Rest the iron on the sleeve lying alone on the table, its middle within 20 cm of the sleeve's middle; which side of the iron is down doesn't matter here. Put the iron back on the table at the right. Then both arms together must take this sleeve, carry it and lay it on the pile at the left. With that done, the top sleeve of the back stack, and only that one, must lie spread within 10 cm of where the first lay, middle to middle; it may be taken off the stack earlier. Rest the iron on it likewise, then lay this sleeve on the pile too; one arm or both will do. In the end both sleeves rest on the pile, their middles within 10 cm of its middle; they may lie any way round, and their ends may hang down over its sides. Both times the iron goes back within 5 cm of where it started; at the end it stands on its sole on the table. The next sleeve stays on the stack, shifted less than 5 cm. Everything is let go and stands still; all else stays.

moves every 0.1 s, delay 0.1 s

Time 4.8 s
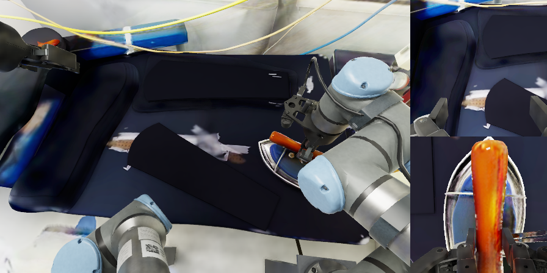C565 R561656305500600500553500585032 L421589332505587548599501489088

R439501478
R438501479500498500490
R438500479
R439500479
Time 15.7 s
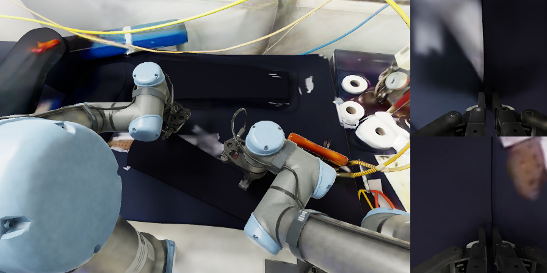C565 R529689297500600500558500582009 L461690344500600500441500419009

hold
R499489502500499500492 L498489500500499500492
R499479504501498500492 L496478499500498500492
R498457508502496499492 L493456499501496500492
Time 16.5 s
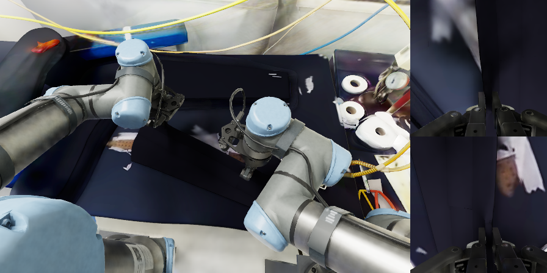C565 R529667300502600502552497585009 L457667343500600500446500416009

R486431524505487498492 L469432490500487500492
R474443532505481498492 L454443483500482500492
R467452537506479498492 L446451479500479500492
R456468543507475498492 L438467473500475500492
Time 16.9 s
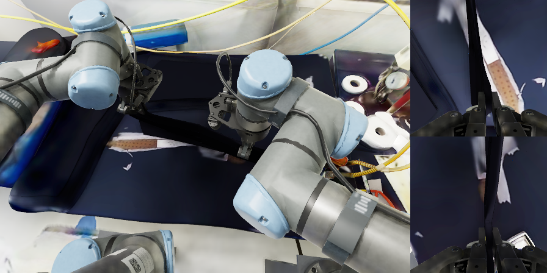C565 R523644310504600509536491593009 L445644339500600500462500407009

R450475546508474499492 L435474471500473500492
R443485548508472499492 L436485468500472499492
R440489548508473500492 L439489467500473499492
R438493546507473500492 L444493468500474500492
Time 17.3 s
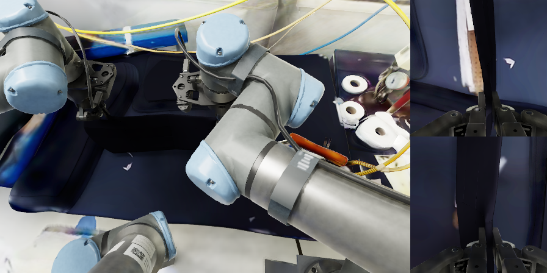C565 R505635326501598519504481598009 L421635329500600500494500400009

R436493545507474501492 L448493469500474500492
R435492543507475502492 L453493471500474500492
R434493542507476502492 L456493472500475500492
R433493539506476503492 L460494474500476500492
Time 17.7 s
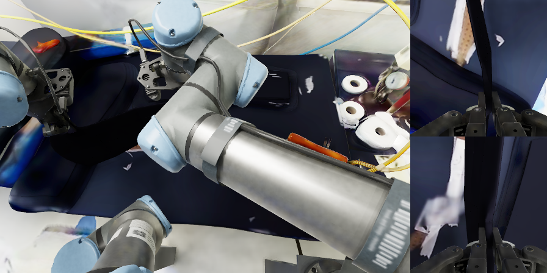C565 R482632343492596527473472592009 L402633318500600500527500404009

R431494538506476503492 L463494475500476500492
R430496535506477504492 L466496477500477499492
R430497535506478504492 L468498480500478500492
R429503532506479505492 L468502484501479501492
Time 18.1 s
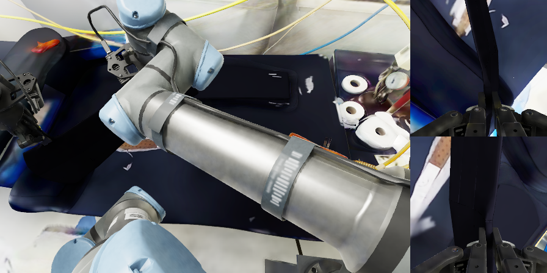C565 R458630357480593530449464578009 L389631310500600500554500416009

R428507531507479506492 L469506487502479502492
R432515527507482507492 L471514490503482502492
R435517525507484507492 L472518493503484502492
R439524522506486508492 L473525497504486504492
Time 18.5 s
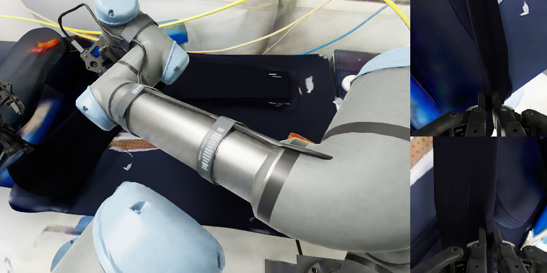C565 R433633368466589531435454560009 L378633305497600502572504431009

R440528522507487509492 L472529500504486504492
R443535520507488510492 L472535502504488505492
R444536520507489510492 L471536503504489505492
R444539519506489510492 L472538504504490506492
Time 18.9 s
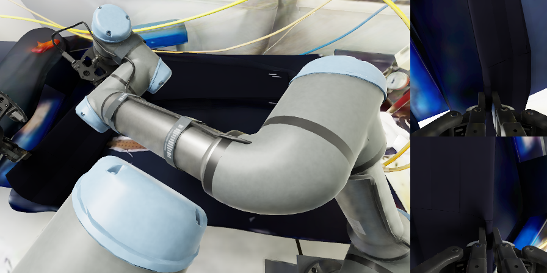C565 R412643376451581532432442545009 L367644306491599506582511444009

R444538519506490511492 L472538505504490506492
R445538518505490511492 L473538505503490506492
R446538518505490511492 L473538505503489506492
R453533516504491509492 L477533505502491505492
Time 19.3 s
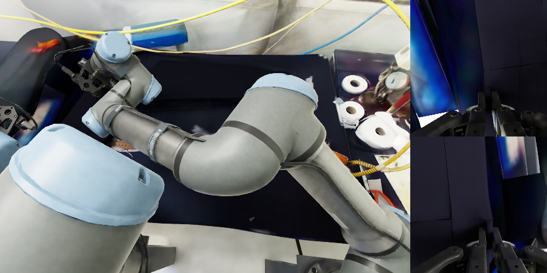C565 R392656383437571530436430531009 L357657308482598509587521456009

R461528513503494507492 L479528505502493504492
R472522509501497504492 L481521505501497502492
R476519508501498503492 L482519505
R480516505 L483516505
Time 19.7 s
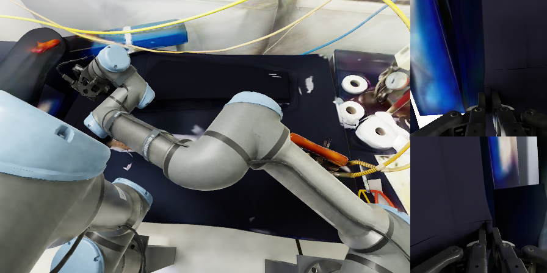C565 R379666388429565528440424524009 L349667310476597510589526463009

R481516504 L484514505
R488509501500500500518 L490508504500500500518
R494506499500500500518 L496503502500500500518
R498501498500500500518 L500500501500500500518
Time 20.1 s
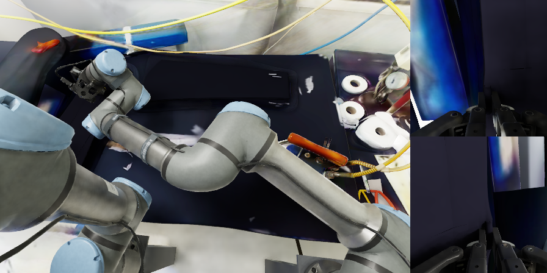C565 R373670390429564528440423523013 L344671311476597510589526463013

R499500499500500500509 L500500500500500500509
hold
hold
hold
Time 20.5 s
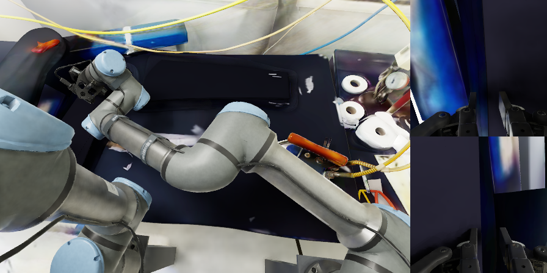C565 R373670389429564528440423523027 L344671311476597510589526463027

R506491498 L500490500
R512483496 L500480500
R527465492499501500500 L502460503
R538455491499502499500 L505448505
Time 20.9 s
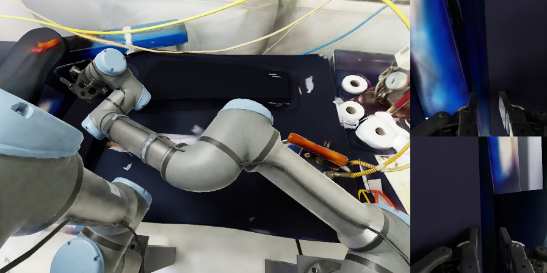C565 R376667388429565528440424524027 L344667311476597510589526463027

R554455485496506498500 L518447521
R561463481495509497500 L530456533
R570478477492513495505 L544475547
R572484476491514494505 L547487550
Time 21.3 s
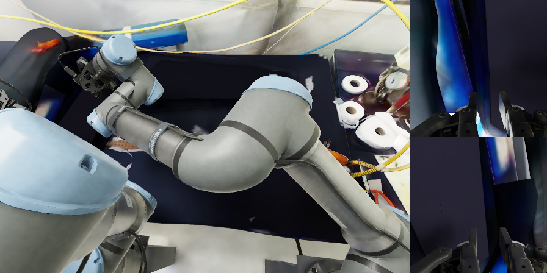C565 R394654382433568530440427532027 L352650319476597510589526463027

R574493475490516494508 L550497553
R574493474490516494500 L549498554
R573493474490517494506 L550498553
R573493475490516494500 L550498553
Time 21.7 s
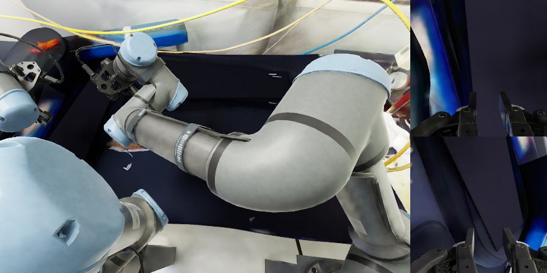C565 R420651372445577532443437552034 L370647338476597510589526463027

R574493475490516494506 L550498553
R574493475490516494500 L550498554
R574493474490517494506 L549501553500497498500
R573494474490517494500 L550502553499496497500
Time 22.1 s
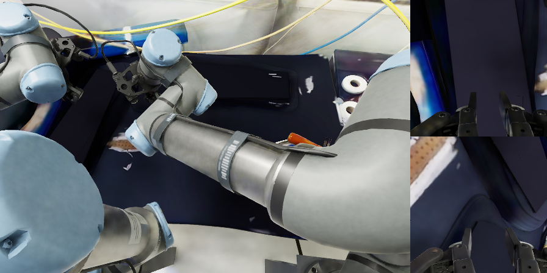C565 R446649362458585532451449571040 L388647357476597510589526463027

R574494474490516494506 L549505552499493495500
R573494474490516494500 L550506553499491495500
R574494473490516494506 L550510553499487492500
R573494473490516494500 L551511553498486491500
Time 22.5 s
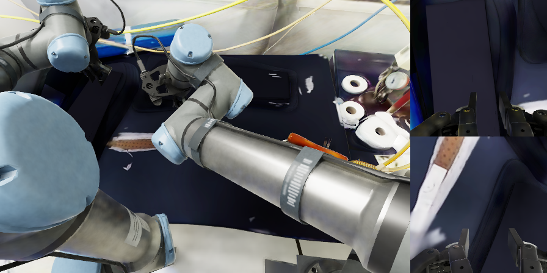C565 R472647351470591528463463585046 L406648376481598507594520472027

R574494473490516493506 L550513552498485490500
R574494474490516493500 L550513552498485490500
R574494474490517494506 L546512548498485491505
R573495473489517494500 L542511544498487491505
